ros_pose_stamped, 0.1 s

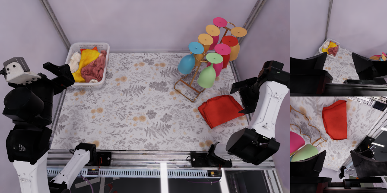R 220 -399 232, 20 -13 -97, -95 -25 -17, 91. L 192 328 488, 98 22 1, 20 -92 33, 91. Camera -163 9 936, 50 2 -86, 1 -100 -2
right_pose: {position: {x: 0.2195, y: -0.3988, z: 0.2315}, orientation: {x: -0.781, y: 0.613, z: -0.120, w: 0.013}}
right_gripper: {position: 0.0911}
left_pose: {position: {x: 0.1920, y: 0.3284, z: 0.4881}, orientation: {x: 0.676, y: 0.194, z: 0.710, w: 0.042}}
left_gripper: {position: 0.0912}

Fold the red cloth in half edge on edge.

right_pose: {position: {x: 0.2196, y: -0.3897, z: 0.2464}, orientation: {x: -0.780, y: 0.610, z: -0.134, w: 0.044}}
right_gripper: {position: 0.0912}
left_pose: {position: {x: 0.1920, y: 0.3284, z: 0.4883}, orientation: {x: 0.676, y: 0.194, z: 0.710, w: 0.042}}
